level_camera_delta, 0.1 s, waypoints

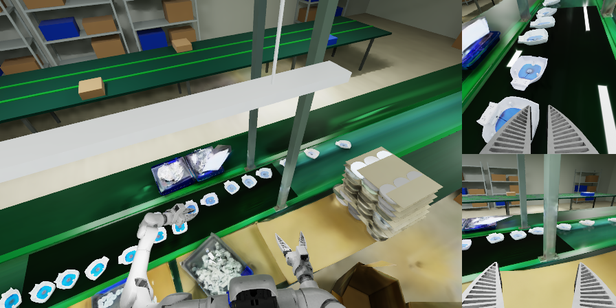R 277 1111 486, -7 33 94, 100 0 7, 119. L -262 1254 698, 53 67 52, 62 12 -78, 25. Camera 1300, -1 72 70, 100 2 0

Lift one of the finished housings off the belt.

R500500500500500500499 L505521510500500500501
